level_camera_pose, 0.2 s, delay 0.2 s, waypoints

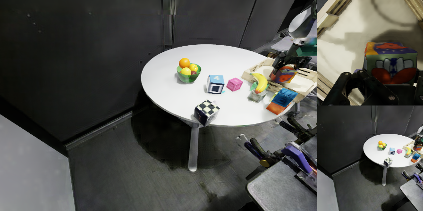R 681 430 622, 2 100 -1, -98 2 18, 75. Camera 487, -6 71 70, 100 8 0
R670607405502600499402502518075

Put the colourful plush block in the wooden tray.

R670609408500600500402500519034
